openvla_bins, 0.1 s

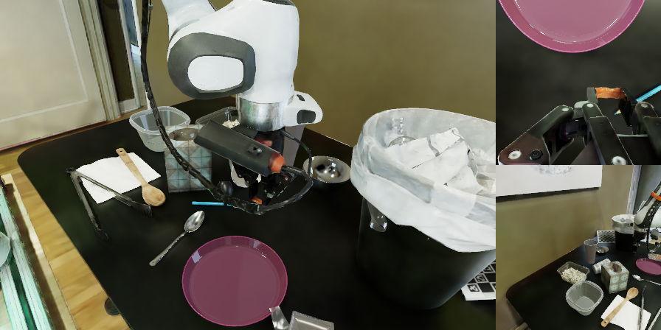R 24 59 599, -1 79 61, -80 -37 47, 27. Camera 492, 4 -83 -55

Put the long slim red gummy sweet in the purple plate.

120 134 122 126 125 128 78
